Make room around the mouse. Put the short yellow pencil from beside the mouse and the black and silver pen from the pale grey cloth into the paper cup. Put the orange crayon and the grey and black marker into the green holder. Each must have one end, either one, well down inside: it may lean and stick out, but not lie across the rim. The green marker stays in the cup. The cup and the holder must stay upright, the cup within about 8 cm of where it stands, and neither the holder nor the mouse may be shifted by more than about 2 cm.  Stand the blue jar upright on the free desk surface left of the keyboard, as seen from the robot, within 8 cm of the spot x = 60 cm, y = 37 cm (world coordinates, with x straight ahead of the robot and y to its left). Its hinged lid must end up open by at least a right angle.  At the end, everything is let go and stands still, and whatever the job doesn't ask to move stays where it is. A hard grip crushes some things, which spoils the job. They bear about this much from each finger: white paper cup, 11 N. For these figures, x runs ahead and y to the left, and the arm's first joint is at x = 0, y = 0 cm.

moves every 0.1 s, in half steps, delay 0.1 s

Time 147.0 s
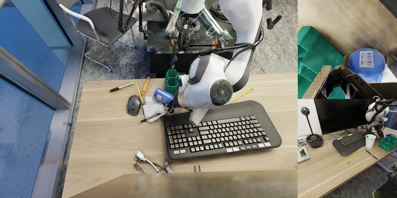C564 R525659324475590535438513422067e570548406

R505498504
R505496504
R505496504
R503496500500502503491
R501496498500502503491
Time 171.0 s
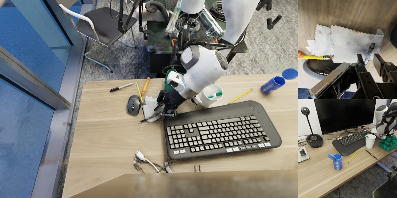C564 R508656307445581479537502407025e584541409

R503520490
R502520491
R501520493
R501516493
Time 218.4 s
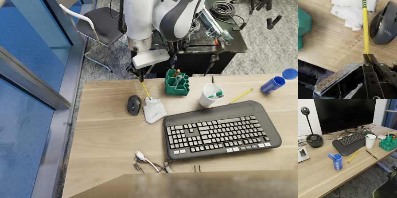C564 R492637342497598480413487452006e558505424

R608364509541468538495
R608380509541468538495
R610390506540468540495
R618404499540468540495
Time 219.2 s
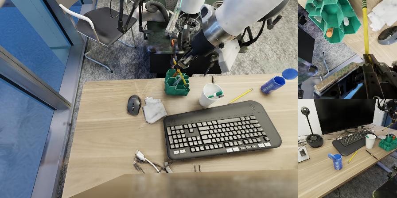C564 R530609340458590512447486416006e593499434

R641460464540468552495
R632466462535470549495
R624470460532472546495
R593470464524478537495
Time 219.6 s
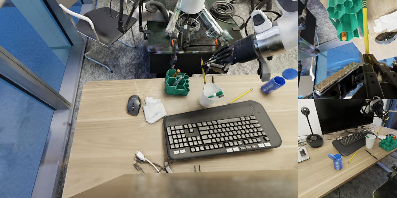C564 R554607337437576519466496406006e607508434

R567468467518484529495
R533466475511492519495
R511466480506496512495
R500466487505498507495
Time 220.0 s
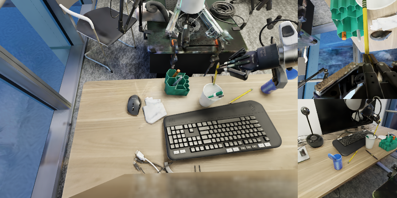C564 R565607334426565519474500403006e614517432

R496466489
R496466492
R498468493
R502474494
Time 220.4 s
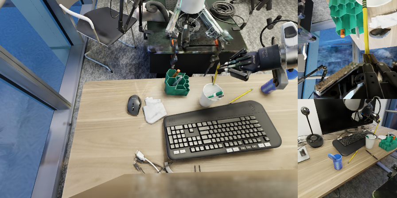C564 R565605333425563520475501403006e614518431

R504484498
R504492501
R503498502
R502500504
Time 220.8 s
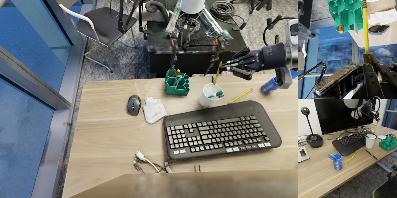C564 R565603332424562520475501403006e613518431

R502502504
R502502504
R502502504
R502500504
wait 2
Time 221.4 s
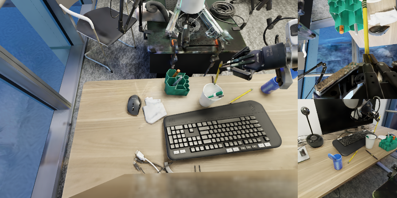C564 R565603332424562520475501403006e613518431

R499500504
R499502504
R498502503
hold
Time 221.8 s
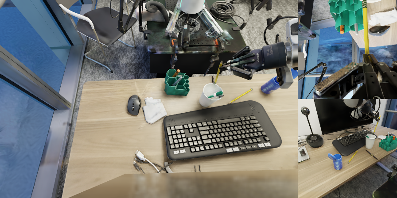C564 R565603332425563520475501403006e613518431

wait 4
R502520497
R504540495497500500495
R508570493
R507594488
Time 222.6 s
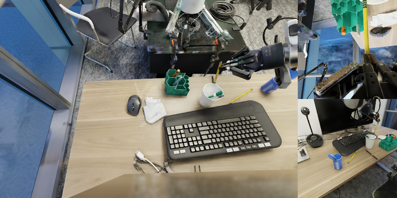C564 R566605333425563521475502403006e613518431

R507610485
R504620482
R503610480
R505596478
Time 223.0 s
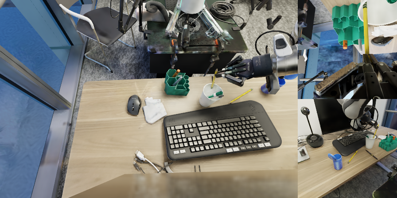C564 R567618334425563521475502403006e614523429

R504578475
R504566475
R503548477
R502536478
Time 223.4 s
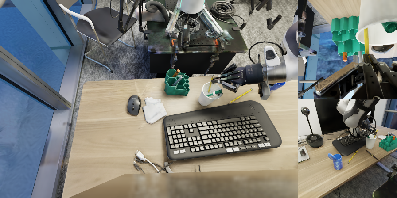C564 R568627334424562521475502403006e615529426

R499526479
R501522480
R499522482496502499516
R498522483496502499516
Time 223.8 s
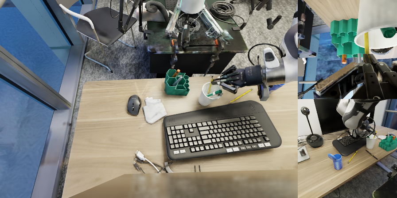C564 R568629333425562520475502403006e615530426

R497520485497502500515
R496514489499500502507
R496506492
R498500496
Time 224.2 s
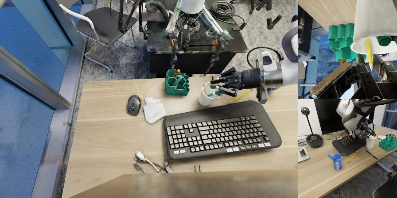C564 R568632332425563520474501403022e614533424

R501494498
R500492500
R500494503
R501496506
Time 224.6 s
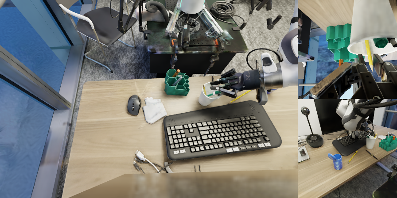C564 R568632330425563520475500403022e614534424

R501496506
R502498507
R499498507
R499498507
R499498507
R499498507
R498498506
R499498504
R499498504
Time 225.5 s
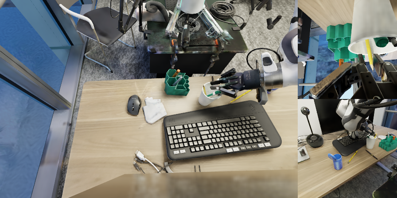C564 R568632331424562520475500403022e615534424

hold
hold
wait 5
R515480497
R531462494
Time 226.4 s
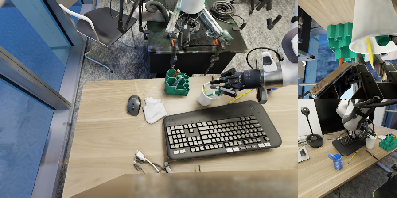C564 R568631331425563520475501403022e615533425

R548432487500500500510
R561408482499500502510
R555402479499500502529
R543404481499500502521
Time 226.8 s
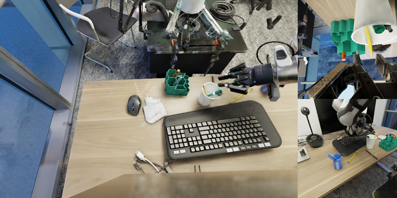C564 R575622331425563520474501403032e615530426

R528416481499500502540
R518424484500500503531
R512432484499498504538
R510438485499498504530
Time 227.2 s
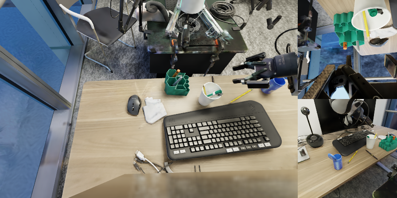C564 R580609330426564521474501404063e615526428

R506458487499498507521
R502474488499498507512
R499488489499498507500
R496494489499498507500
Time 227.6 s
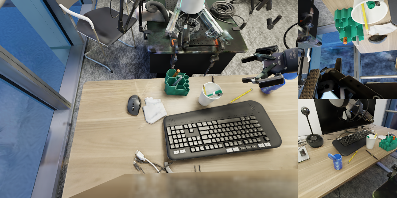C564 R582604329427565521474501404089e614524428

R496494489499498507500
R496494489499498507500
R499498489498498506500
R499502489
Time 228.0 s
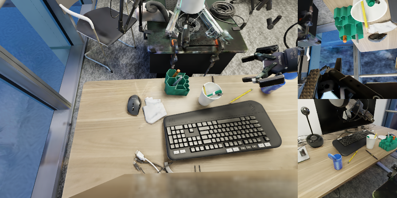C564 R581602329426564521474501403089e614524428

R499504492
R499506494
R498504496
R498502496
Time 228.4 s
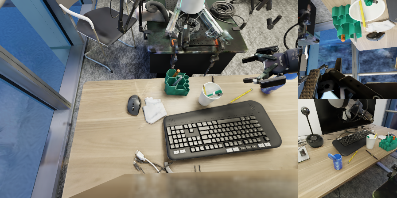C564 R582603328425563520475501403089e615525428

R498500499
hold
hold
hold
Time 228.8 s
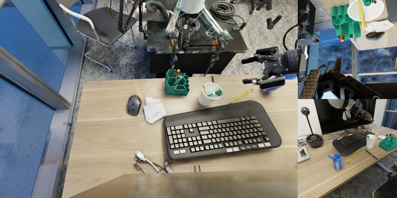C564 R581603328424562520475500403089e615526427

hold
hold
hold
hold
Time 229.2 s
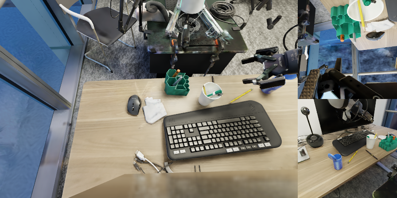C564 R581603327424562520475500403089e614526427

hold
hold
hold
hold
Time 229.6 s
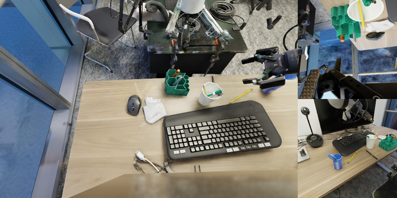C564 R581603328424563520475500403089e615526427

hold
hold
hold
hold
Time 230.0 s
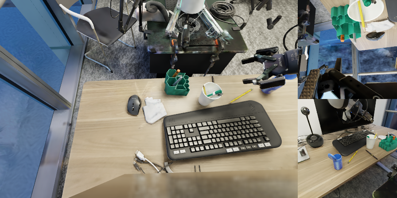C564 R581603328424563520475500403089e615526427

hold
hold
hold
hold
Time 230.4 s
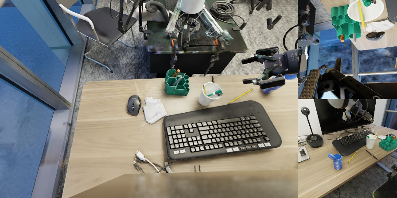C564 R581603328424563520475500403089e615526427

done
